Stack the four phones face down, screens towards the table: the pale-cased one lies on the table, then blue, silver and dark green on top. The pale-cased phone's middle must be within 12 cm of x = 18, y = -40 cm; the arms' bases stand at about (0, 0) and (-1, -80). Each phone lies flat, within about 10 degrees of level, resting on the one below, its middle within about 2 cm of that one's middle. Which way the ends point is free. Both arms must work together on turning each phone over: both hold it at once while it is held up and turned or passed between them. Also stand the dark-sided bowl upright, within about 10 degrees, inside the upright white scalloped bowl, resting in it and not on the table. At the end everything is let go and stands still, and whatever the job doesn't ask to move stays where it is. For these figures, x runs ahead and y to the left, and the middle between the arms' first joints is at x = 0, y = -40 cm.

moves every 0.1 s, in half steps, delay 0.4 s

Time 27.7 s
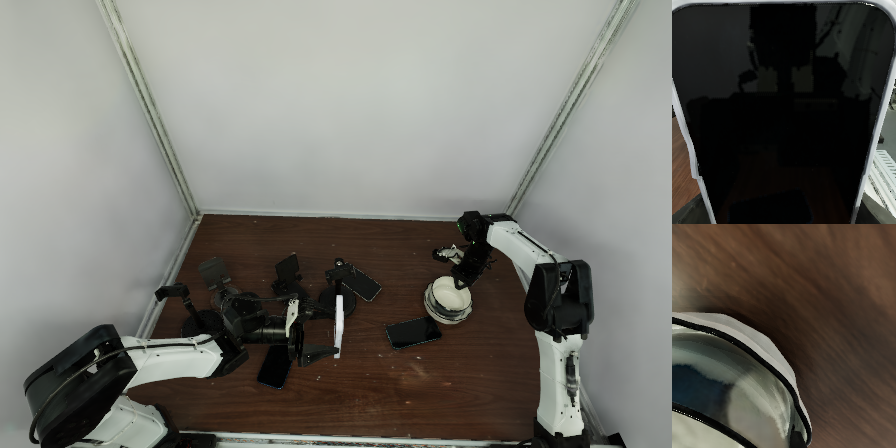C546 R594708386493600493571510569005 L503664329600503500500499400075

R505506497
R505506497
R506504499
R505468497
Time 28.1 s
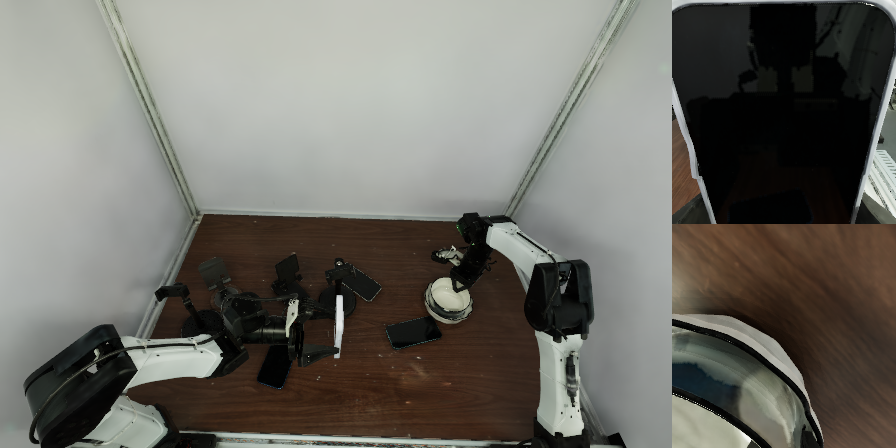C546 R593710385492599493571511569017 L503664329600503500500499400075

R503434498
R484394484504496507540
R465364476511492519540
R448376454512488530540
R430382443517486538533
R430406446518486536527
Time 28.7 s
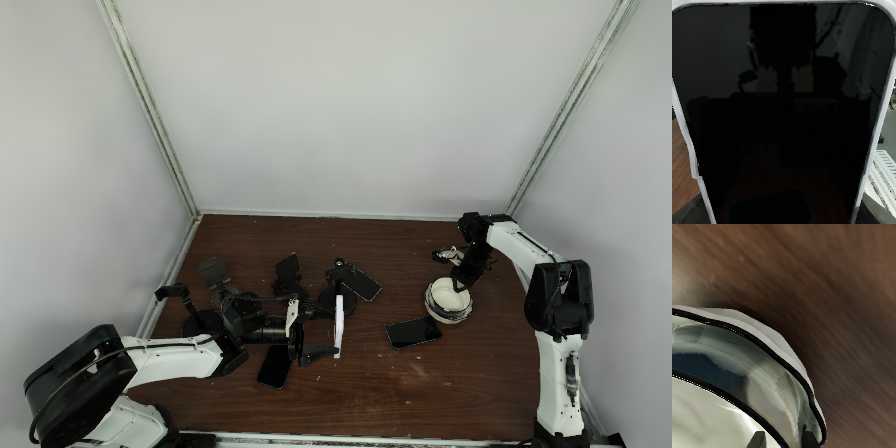C546 R593707385492599492571511569024 L503664329600503500500499400075

R421430446518484540512
R412444456523482544500
R424456468520484539500
R419446471527484542500
